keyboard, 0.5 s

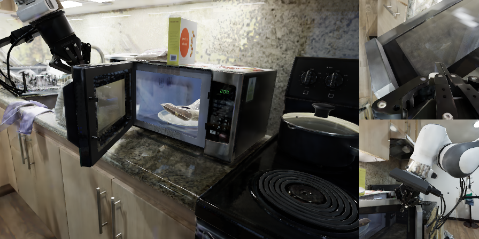R -252 87 625, 40 89 22, 43 -40 81, 0. Camera 336, 1 29 96, 100 -5 0

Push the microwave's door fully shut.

> d57 s10 i2 q3 x1
